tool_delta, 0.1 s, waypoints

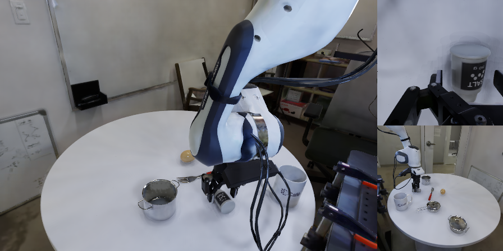R 120 486 469, 0 100 1, -94 0 -35, 68. Camera 513, 2 47 88, 100 -5 0

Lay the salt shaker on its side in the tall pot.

R501500500500501499499
